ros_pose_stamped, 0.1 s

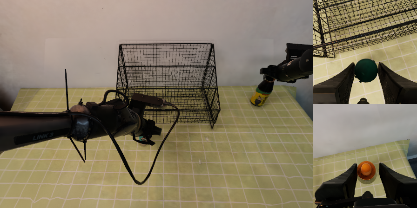R 527 -399 142, 65 -12 -75, -20 -98 -1, 41. L 335 89 87, 49 -12 -86, -28 -96 -2, 42. Camera 9 32 546, 69 2 -73, 0 -100 -2
right_pose: {position: {x: 0.5270, y: -0.3985, z: 0.1421}, orientation: {x: 0.931, y: -0.094, z: 0.352, w: 0.032}}
right_gripper: {position: 0.0412}
left_pose: {position: {x: 0.3348, y: 0.0886, z: 0.0871}, orientation: {x: 0.955, y: -0.142, z: 0.259, w: 0.026}}
left_gripper: {position: 0.0419}

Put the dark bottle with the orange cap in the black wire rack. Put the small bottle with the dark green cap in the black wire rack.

right_pose: {position: {x: 0.5296, y: -0.3956, z: 0.1447}, orientation: {x: 0.928, y: -0.090, z: 0.360, w: 0.030}}
right_gripper: {position: 0.0260}
left_pose: {position: {x: 0.3374, y: 0.0877, z: 0.0889}, orientation: {x: 0.954, y: -0.140, z: 0.264, w: 0.033}}
left_gripper: {position: 0.0262}
